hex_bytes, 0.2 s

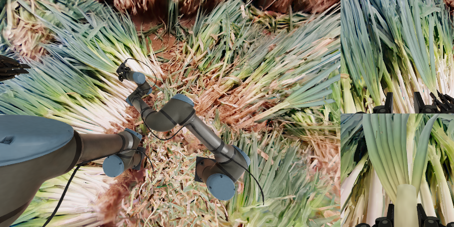R -486 708 519, -77 42 48, 51 -3 86, 30. L -743 360 311, 0 81 59, 77 -37 51, 30. Camera 947, -7 98 21, 100 7 0

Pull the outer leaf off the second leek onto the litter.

7F98178007F57FE7EFA94800800800800800800A86
